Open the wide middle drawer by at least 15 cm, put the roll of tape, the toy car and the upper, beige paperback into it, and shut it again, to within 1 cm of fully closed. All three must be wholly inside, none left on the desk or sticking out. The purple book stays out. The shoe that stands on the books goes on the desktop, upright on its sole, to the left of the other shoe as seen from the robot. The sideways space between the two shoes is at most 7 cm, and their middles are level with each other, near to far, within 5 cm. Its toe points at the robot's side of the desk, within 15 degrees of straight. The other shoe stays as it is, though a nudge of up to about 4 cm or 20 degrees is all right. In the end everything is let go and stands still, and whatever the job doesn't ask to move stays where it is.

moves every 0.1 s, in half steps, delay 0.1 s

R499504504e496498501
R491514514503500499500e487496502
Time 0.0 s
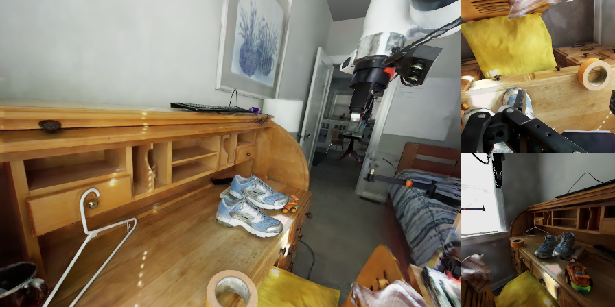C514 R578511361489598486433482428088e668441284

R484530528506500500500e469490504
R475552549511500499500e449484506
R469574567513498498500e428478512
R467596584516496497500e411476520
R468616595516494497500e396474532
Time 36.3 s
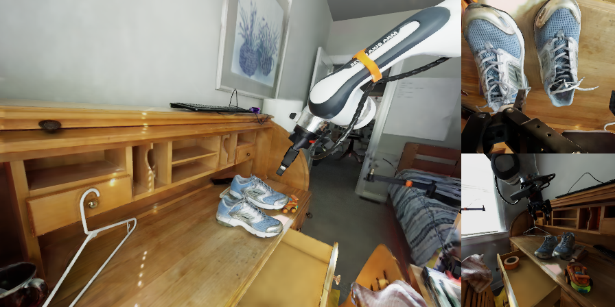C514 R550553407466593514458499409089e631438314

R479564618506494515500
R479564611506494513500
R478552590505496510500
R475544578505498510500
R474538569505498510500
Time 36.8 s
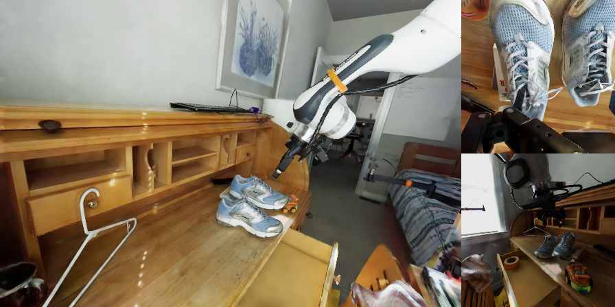C514 R551562422460590516463500407089e623442325

R474532563504498512500
R477532560503498510500
R479530554503500510500
R481526549502500507500
R481524544501500509500
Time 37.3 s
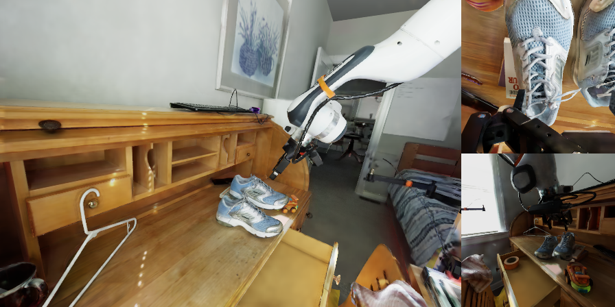C514 R550566429457589517465500406089e620446331

R480522540501502509500
R480522540501502509500
R483524538502502507500
R482520534500502506500
R484518528500502506500
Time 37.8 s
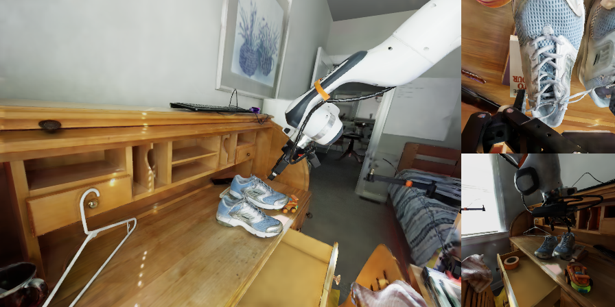C514 R550568433455588517466501406089e619447334

R483514524500502506500
R484512522500502506500
R483512519500502506500
R485512520500502506500
R487512519
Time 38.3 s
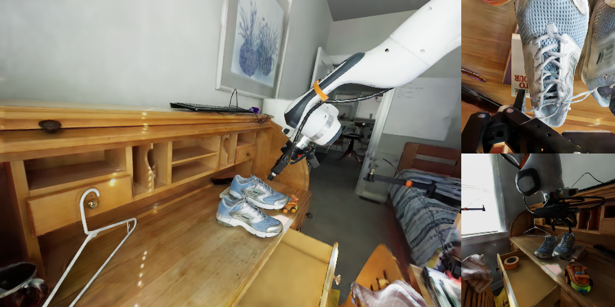C514 R549568434454587517466500406089e619448336

R493512515
R495506509
R497502503
hold
R501494496
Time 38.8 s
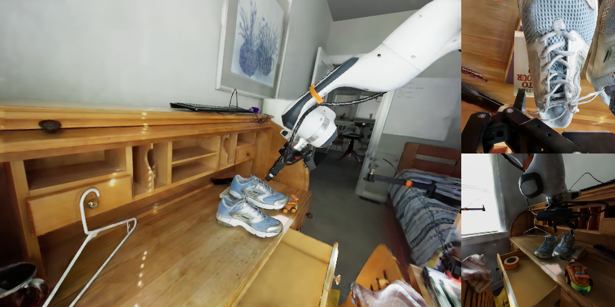C514 R548570436453586517465500406089e618450339

R501496496
R503496497
R504496495
R504496495
R504496495
R504496495
R504496495
R494514498
R487534502
R479548506501498498500
R473560510
R471564516
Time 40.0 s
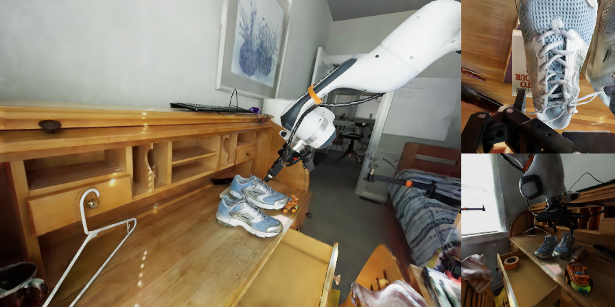C514 R546572436453586517466500406089e617451339

R468560521
R468558525
R468554527
R473542523
R475540523
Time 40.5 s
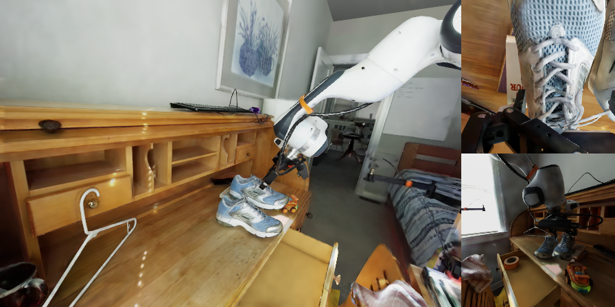C514 R543580436454587517466500406089e614455344

R476538521
R476536521
R481530519
R482530517
R483528518
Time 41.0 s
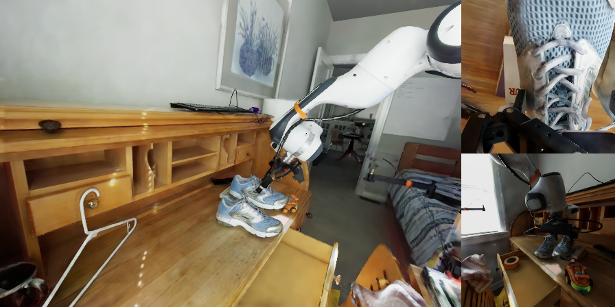C514 R540585437454587517466500406089e611459347

R482530517
R480530516
R480532514
R483528513
R486524510
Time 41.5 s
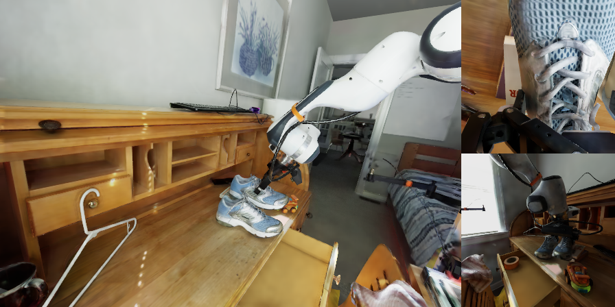C514 R539587438454587517466501406089e611461348

R488520511
R490516509
R490514509
R490514509
R492514510
R495512509
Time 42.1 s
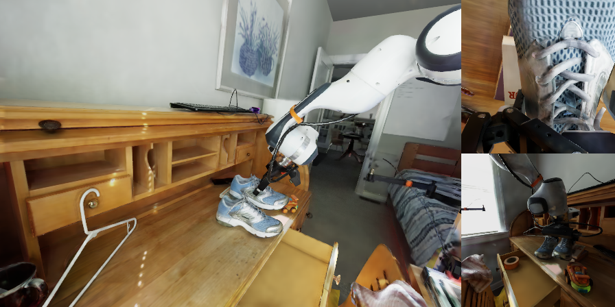C514 R538588439453587517466500406089e610462349

R496506505
hold
hold
R501496498
R501496498
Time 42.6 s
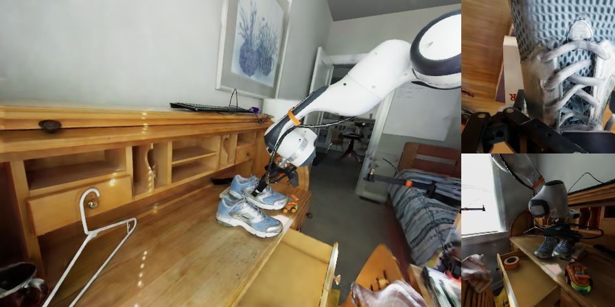C514 R537590440453587517466500406089e609464351

R503496497
R503498497
R503498497
R503498497
R503498497
R503498497
R503498497498500499460
R501498496498500499460
R501498496498500499460
R501498496498500499460
